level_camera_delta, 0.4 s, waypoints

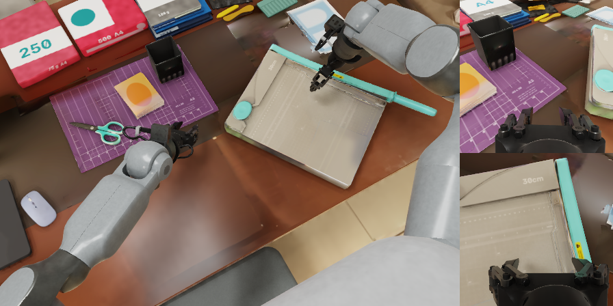R 270 983 653, -14 98 14, 62 -2 78, 89. L -118 987 505, 20 67 71, 97 -5 -23, 45. Camera 1069, 0 92 39, 100 0 0

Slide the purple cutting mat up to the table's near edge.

R339505509515518519501 L369513490495470495501
